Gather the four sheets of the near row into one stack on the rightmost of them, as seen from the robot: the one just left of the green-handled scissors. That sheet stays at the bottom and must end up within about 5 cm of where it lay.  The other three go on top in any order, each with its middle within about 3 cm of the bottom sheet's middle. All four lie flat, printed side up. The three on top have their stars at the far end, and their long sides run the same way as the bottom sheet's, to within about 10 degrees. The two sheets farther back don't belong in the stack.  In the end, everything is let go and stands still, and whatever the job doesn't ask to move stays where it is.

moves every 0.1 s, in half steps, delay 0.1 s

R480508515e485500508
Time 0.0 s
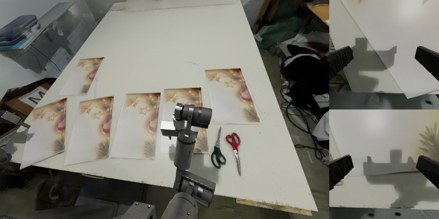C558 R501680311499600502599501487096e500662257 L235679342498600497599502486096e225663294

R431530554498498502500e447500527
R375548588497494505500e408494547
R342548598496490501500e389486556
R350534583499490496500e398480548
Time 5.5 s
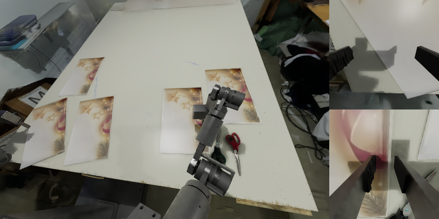C558 R542693339500600500600500495027e517648270 L235679342498600497599502486096e225663294

R488440500
R466424503
R442412504
R434408505
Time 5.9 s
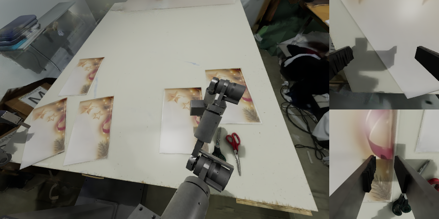C558 R535680339500600500600500495027e516645274 L235679342498600497599502486096e225663294

R436410505
R462450503
R490488503
hold
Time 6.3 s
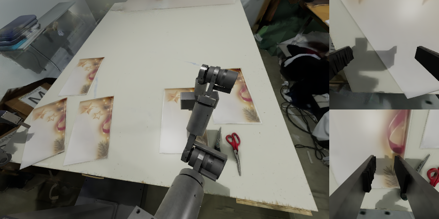C558 R525666339500600500600500495027e512642281 L235679342498600497599502486096e226663294

hold
L514504502500496500500e510502501
L552518509500486498500e538504499
L597532517497476496500e572504496
L636538520498468498500e600502494
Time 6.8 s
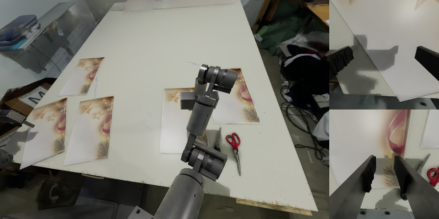C558 R525666339500600500600500495027e512642281 L243682344499600497600501495096e232664293

L661538514498464498500e615496488
L671530507500464500500e619490482
L670520501504466501500e616484478
L653512495506472499500e602482476
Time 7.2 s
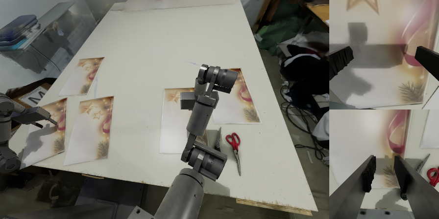C558 R525666339500600500600500495027e512642281 L278690347500600497597501523096e255663291

L618504492504480499500e578482479
L572498494502488502500e549486489
L526498498e516494496
L506500499
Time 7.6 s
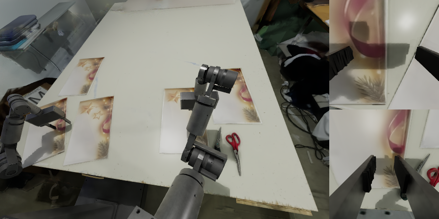C558 R525666339500600500600500495027e512642281 L299690346500600500593501536096e270659287

hold
hold
hold
L498502500500500498460
L498506500502498498460
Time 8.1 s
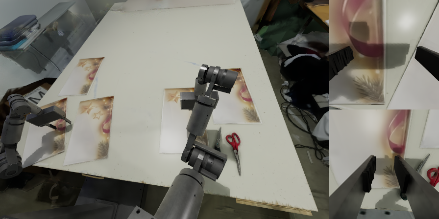C558 R525666339500600500600500495027e512642281 L299691346500600500593500536083e270659287

L498508498502498500460
L498508498500500500467
L498508498500500500487
L496508499
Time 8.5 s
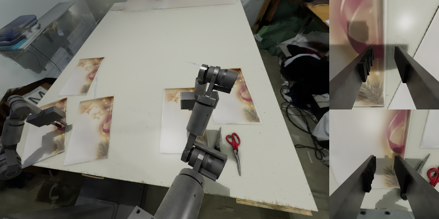C558 R525666339500600500600500495027e512642281 L299692346501600501593499537030e269660286

L498512500e484504504
L500516500e482504504
L498512500
L498510500
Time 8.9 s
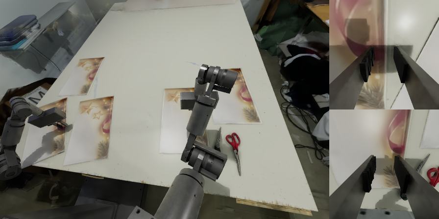C558 R525666339500600500600500495027e512642281 L299695346501600501593499537028e267661286

L500506500500500500472
L500502498498500500472
L500500500498500500493
L500500500500500500493
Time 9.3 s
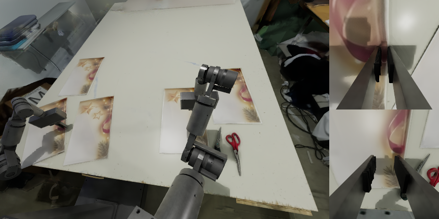C558 R525666339500600500600500495027e512642281 L298696346500600500593500537008e266661286

L500500500500500500493
L500474500
L500450500
L518438502
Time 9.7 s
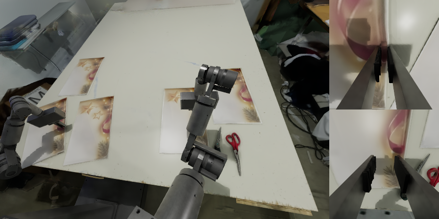C558 R525666339500600500600500495027e512642281 L298692346500600500593500537008e268660287

L536434499
L524462499
L506492501
hold
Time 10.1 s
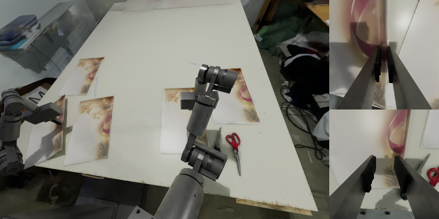C558 R525666339500600500600500495027e512642281 L303682346500600500593500537008e273656291

hold
L521500503502504498493e506496501
L580504511505510493493e523486505
L649508514507518489493e544470510
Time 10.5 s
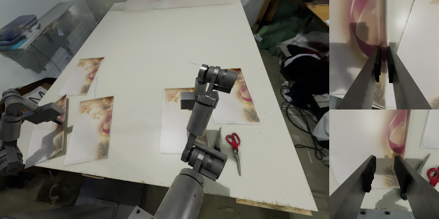C558 R525666339500600500600500495027e512642281 L308682346502600501594498535008e275655291

L698510503506522485493e560456512
L724510485505522481493e570446511
L720512470504520481493e570440509
L698514459502514484493e568438507
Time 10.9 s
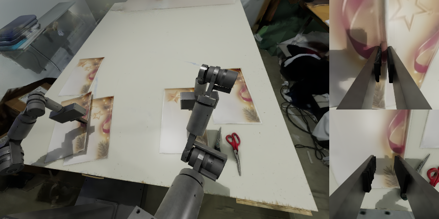C558 R525666339500600500600500495027e512642281 L352685345516599504597484519008e287646293

L664510459500508488493e559442502
L615508468501504492493e544454500
L564502481501502494493e524476497
L521500493e508492497
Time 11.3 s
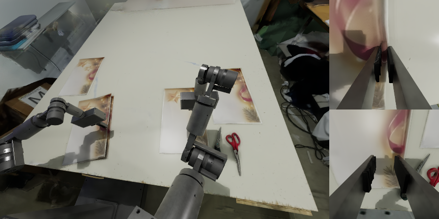C558 R525666339500600500600500495027e512642281 L382687338525597504596475514008e298635294

hold
hold
hold
hold
L498512500
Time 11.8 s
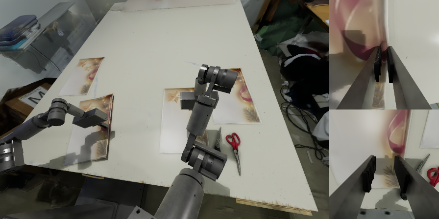C558 R525666339500600500600500495027e512642281 L385687337526597504596474513008e299634293

L498524500
L498516500500500500520
L498504500500500500520e493498511
L500500500500500500506e493496511
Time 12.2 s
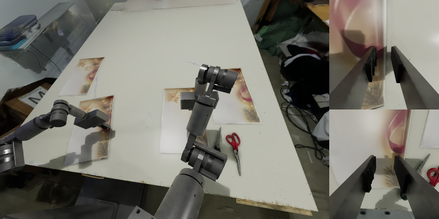C558 R525666339500600500600500495027e512642281 L385690337526597503596474514024e299635293

hold
hold
hold
L488470498
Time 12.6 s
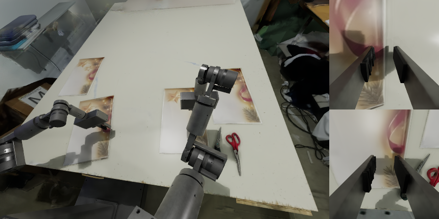C558 R525666339500600500600500495027e512642281 L385690337526597504596474514027e298635295

L475440495
L450440489499500504500
L427448484499500510500e462512531
L423450484499500510500e458510536
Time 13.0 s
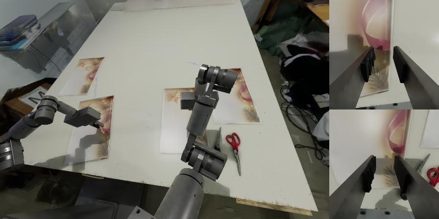C558 R525666339500600500600500495027e512642281 L376679335523597503596477514027e295636296

L417450487500500512500
L423452482499500510500
L423450482499500510500
L421450483497500510500e474498528
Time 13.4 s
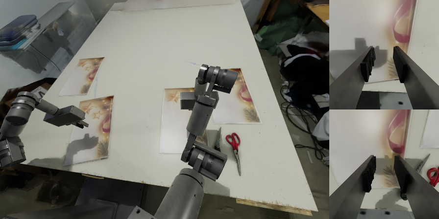C558 R525666339500600500600500495027e512642281 L358668331514599502598486514027e288638302

L423448482497500508500e472494532
L419450487499500510500
L423450484499500510500
Re500500498 L456472490e485492520
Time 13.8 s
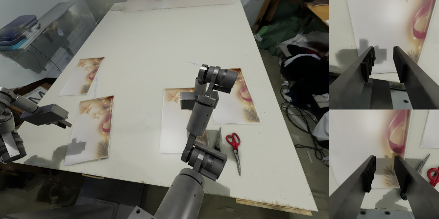C558 R525666339500600500600500495027e512642281 L340657327506600500599494514027e284638306

Re500500498 L496496499e479490525
Re500500498 Le485492520
Re500500498 Le486492518
Re500500498 Le485490520
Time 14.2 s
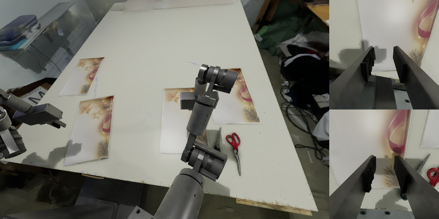C558 R525666339500600500600500495027e512642281 L337655326504600500599496514027e281636310

Re500500498 Le485490520
L463476493501500506500
Re500500498 L462478491e481486525
Re500500498 L494496497e476484530
